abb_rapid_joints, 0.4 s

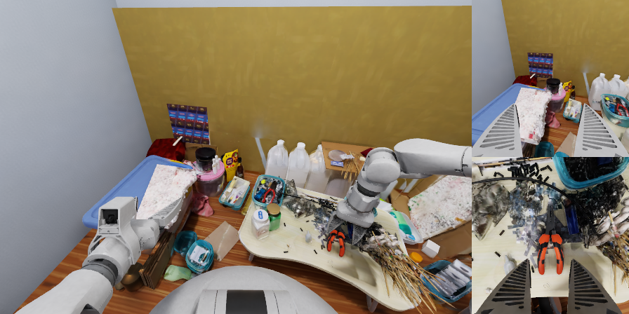R joints 40 -68 -120 -93 158 -31 -54, 441 -363 67, 0 0 -100, -47 -88 0, 74. L joints 107 -1 -6 -165 -4 39 -2, 406 250 286, 94 1 -35, 1 -100 0, 118. Base. Camera 39 23 713, 81 1 -59, 1 -100 0
T_ROB_R: MoveAbsJ [40.2,-68.4,-120.2,-92.8,157.5,-31.3,-54.2], vmax, fine, tool0;
T_ROB_R: g_MoveTo 74.2;
T_ROB_L: MoveAbsJ [106.8,-0.8,-5.6,-165.2,-3.6,38.9,-2.4], vmax, fine, tool0;
T_ROB_L: g_MoveTo 118.4;
Set_base [0.0,0.0,0.0];

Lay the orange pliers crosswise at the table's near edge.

T_ROB_R: MoveAbsJ [39.0,-67.1,-120.5,-91.3,156.8,-30.7,-51.7], vmax, fine, tool0;
T_ROB_R: g_MoveTo 75.2;
T_ROB_L: g_MoveTo 118.3;
